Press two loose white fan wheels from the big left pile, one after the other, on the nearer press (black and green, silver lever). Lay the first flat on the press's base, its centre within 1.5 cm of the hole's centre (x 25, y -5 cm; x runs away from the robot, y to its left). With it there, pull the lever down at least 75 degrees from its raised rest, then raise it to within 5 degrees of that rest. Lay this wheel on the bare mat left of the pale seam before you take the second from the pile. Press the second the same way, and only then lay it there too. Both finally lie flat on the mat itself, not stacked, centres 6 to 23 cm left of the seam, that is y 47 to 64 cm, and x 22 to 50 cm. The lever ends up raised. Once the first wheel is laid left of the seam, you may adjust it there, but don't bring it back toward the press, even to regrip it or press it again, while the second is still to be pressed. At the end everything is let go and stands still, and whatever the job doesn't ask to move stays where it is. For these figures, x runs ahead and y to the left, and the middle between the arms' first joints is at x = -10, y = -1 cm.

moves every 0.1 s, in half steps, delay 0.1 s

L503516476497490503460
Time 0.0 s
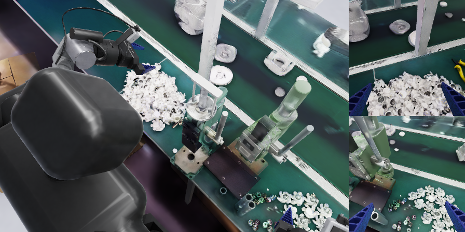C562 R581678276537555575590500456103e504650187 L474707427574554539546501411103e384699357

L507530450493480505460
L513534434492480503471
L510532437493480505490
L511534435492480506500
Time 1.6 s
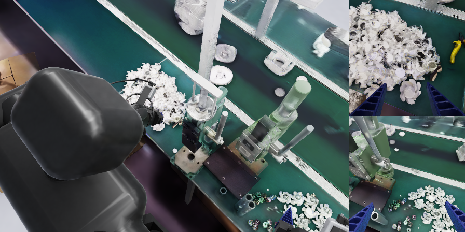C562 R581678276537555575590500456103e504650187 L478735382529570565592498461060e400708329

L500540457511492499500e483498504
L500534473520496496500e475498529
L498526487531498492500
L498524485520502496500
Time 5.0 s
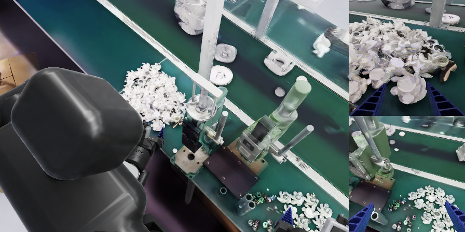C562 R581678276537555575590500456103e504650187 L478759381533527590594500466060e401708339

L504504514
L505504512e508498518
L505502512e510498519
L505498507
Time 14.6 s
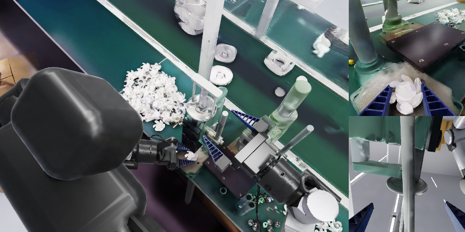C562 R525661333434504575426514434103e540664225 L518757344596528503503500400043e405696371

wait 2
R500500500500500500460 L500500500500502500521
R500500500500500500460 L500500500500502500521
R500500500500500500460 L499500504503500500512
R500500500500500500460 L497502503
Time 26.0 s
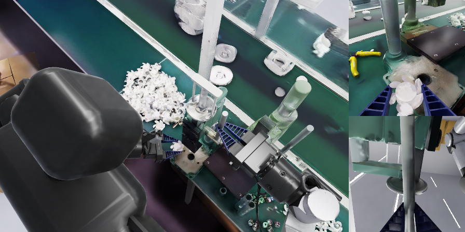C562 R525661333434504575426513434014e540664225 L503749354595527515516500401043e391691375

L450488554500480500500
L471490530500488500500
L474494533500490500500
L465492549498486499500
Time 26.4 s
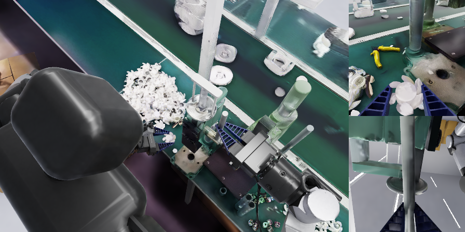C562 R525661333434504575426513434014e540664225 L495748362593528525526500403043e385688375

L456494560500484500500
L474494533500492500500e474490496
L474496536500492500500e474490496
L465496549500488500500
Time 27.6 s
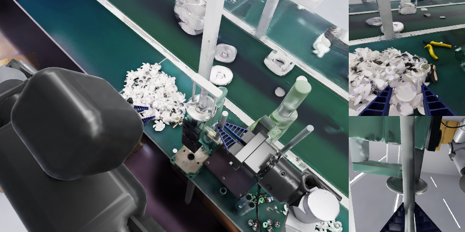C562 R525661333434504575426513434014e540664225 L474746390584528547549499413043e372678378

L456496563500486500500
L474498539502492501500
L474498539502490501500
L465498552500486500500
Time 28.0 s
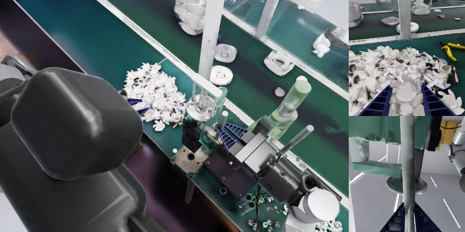C562 R525661333434504575426513434014e540664225 L467745399580528553556500417043e370675379

L458498564501486498500
L474498539500492500500
L473500540502490501500e488494495
L468498552500486500500e487492494
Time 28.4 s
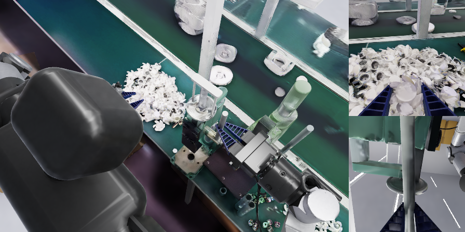C562 R525661333434504575426513434014e540664225 L461745409575528560563500422043e368672379

L459502562500486500500
L474500539502492501500
L474502539502492501500
L467502553501488498500
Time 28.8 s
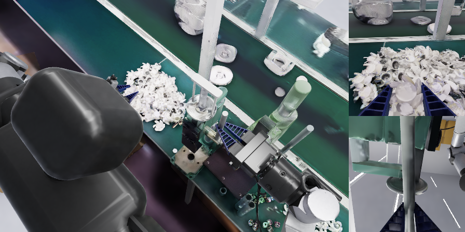C562 R525661333434504575426513434014e540664225 L454745418570528566568499427043e366670379

L458504567502484501500
L473502540500490500500
L476500540501492498500
L468506555500488500500
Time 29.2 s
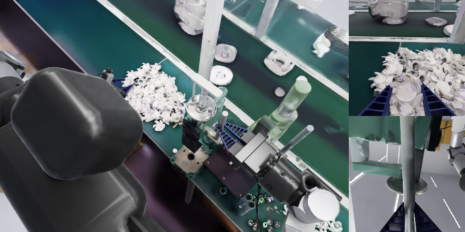C562 R525661333434504575426513434014e540664225 L448746428565527571574499433043e366669380

L462506565502484501500
L480500541502492501500
L480504541500492500500
L470506556500488500500
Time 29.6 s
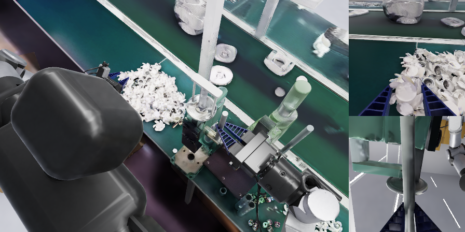C562 R525661333434504575426513434014e540664225 L441748438558528576580500439043e367669380

L465506565501484498500
L481504540501490498500
L481508540500492500500
L472514553500488500500
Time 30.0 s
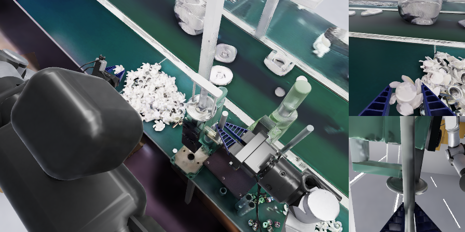C562 R525661333434504575426513434014e540664225 L436749448552528581584500446043e368670380

L467514562500486500500e510520495
L476526548500490500500
L479534540501492498500
L485534529
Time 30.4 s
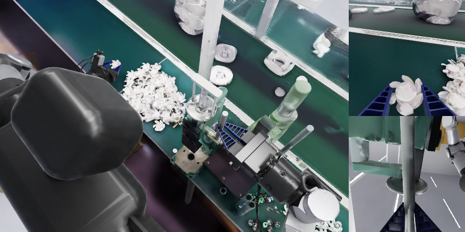C562 R525661333434504575426513434014e540664225 L430754459545527585588499453043e371675380

L489522522502496501500
L494522513
L499524507
L499522504
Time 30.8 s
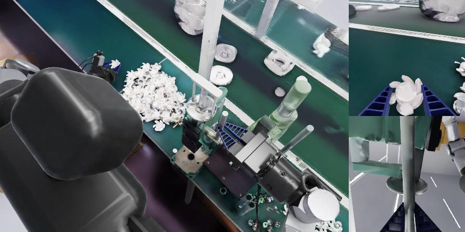C562 R525661333434504575426513434014e540664225 L428759462544527586589500455043e375679378

L499518504
L500516503
L499514504
L502514504
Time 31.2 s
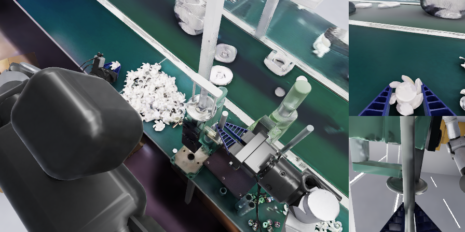C562 R525661333434504575426513434014e540664225 L428762463544527586589500455043e377682378

L500514503
L502512501
L502506501
L503504500
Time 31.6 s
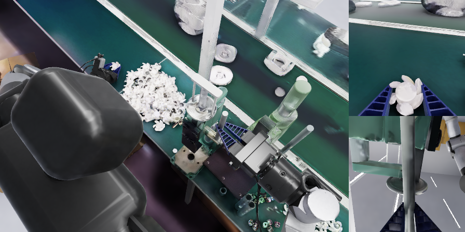C562 R525661333434504575426513434014e540664225 L428764464543527586589500455043e379684377

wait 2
L503502497
L503502497
hold
L501502498497500500517
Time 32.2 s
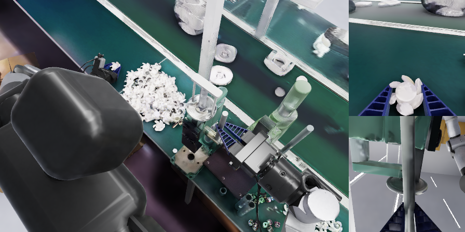C562 R525661333434504575426513434014e540664225 L428764464543527586589500455043e379684377

L501502498497500500517
L499496502500500500510
L497498503
hold
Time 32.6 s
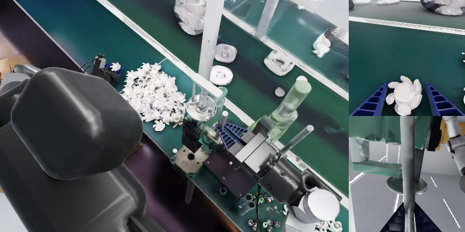C562 R525661333434504575426513434014e540664225 L428764463544528585589500454059e378682378

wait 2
L495470490
L492444479
L506440447497498500500
L523450416490498502500
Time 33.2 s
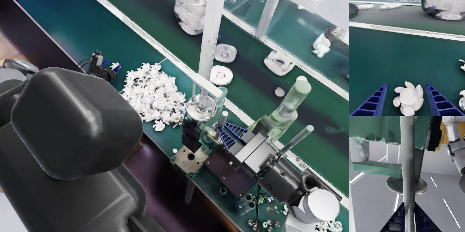C562 R525661333434504575426513434014e540664225 L426755459542528586590502456059e372676379

L534464413489498501500
L532472427492498501500
L531478431492498501500
L518486458
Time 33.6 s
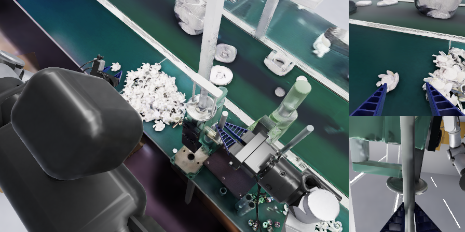C562 R525661333434504575426513434014e540664225 L432749444539535585591501458059e366670379

L524488457496498499500
L526488446496496502500
L535486432494498500500
L522494453
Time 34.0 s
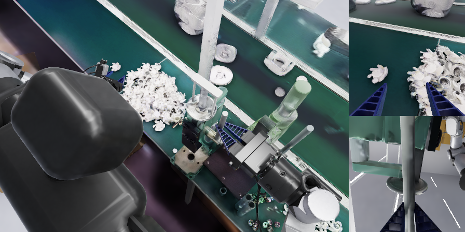C562 R525661333434504575426513434014e540664225 L437745434537537585592501460059e365670378

L524496454496500499500e497522482
L530496444496498502500e501532477
L538494435494496500500
L526494459
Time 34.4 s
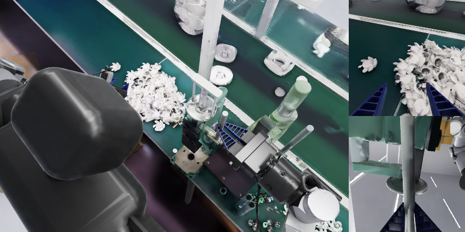C562 R525661333434504575426513434014e540664225 L443744424535539585592502461059e366675375

L530498457
L536500447498498499500
L547500434
L529500461
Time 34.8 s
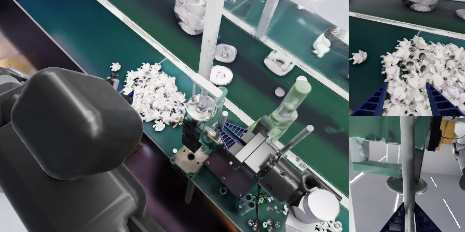C562 R525661333434504575426513434014e540664225 L449744414535540585593500462059e370683371

L531502461497498500500
L538502451
L548504439e537554455
L529504461e522536466
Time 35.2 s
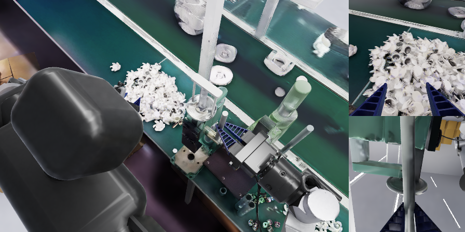C562 R525661333434504575426513434014e540664225 L457744404534541585593500462059e375691366

L524506463500496500500
L536504452
L548506439
L529504464
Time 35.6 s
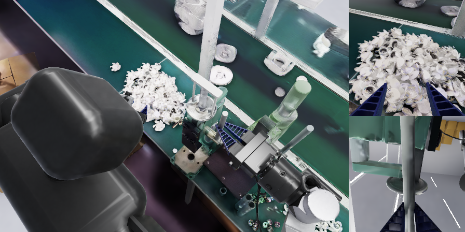C562 R525661333434504575426513434014e540664225 L464744395533540585593500464059e382698358

L529508464501498498500e524526452
L536512452504498498500e535534435
L539520444501498498500
L524514463
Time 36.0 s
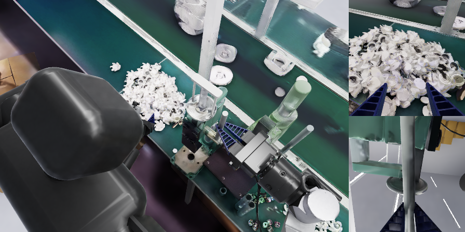C562 R525661333434504575426513434014e540664225 L471746386532538587594500465059e389704349

L522512472504500498500
L521514473507500498500e521512460
L521516470506500500500e520512459
L514516478503500500500
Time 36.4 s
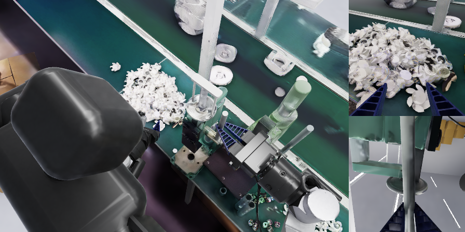C562 R525661333434504575426513434014e540664225 L475749381532535588594500466059e394706342

L513512482504500498500
L513508485
L509506487
L509504489503500500500
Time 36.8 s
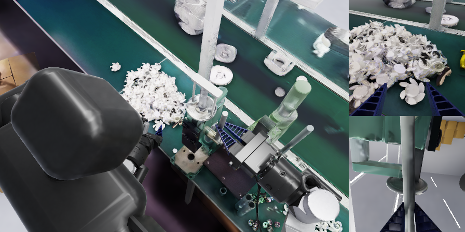C562 R525661333434504575426513434014e540664225 L477751378532533589594500466059e397707339

L511504488
L509506487501502498500
L506504490
L507502492
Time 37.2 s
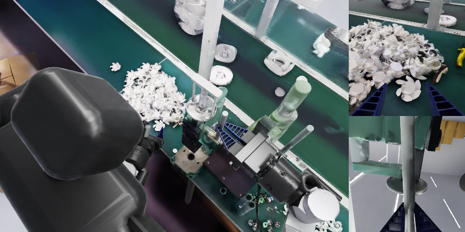C562 R525661333434504575426513434014e540664225 L478752377533531589594500465059e398708338

L507500495
L504500495
L503500497
L503500497
L503500497
L503500497
hold
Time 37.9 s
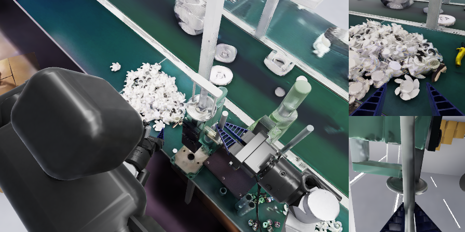C562 R525661333434504575426513434014e540664225 L479752376533531589594500465059e399708337

hold
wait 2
L505526504504500498500
L506548508507500498500
L502540507
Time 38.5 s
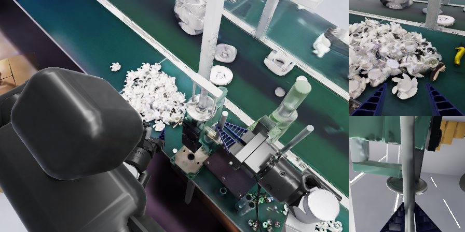C562 R525661333434504575426513434014e540664225 L480757377534529590594499465059e401708337

L502530510
L505530512501500498500
L501522511
L502510515
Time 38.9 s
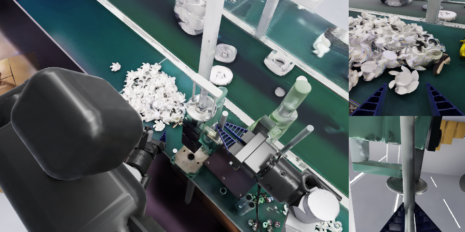C562 R525661333434504575426513434014e540664225 L480763378534528590594500465059e404708337

L506506521e517498520
L504506520e519498524
L503502518
L502502515
